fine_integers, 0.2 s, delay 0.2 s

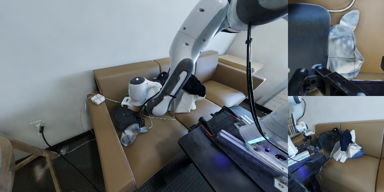R 416 426 196, 0 -1 -100, -100 -7 1, 88. Camera 95 575 760, 64 -38 -67, -46 -89 6
41583,42560,19633,22908,-21297,110,8800

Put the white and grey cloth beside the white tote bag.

41979,43851,12696,22720,-21619,-36,8839
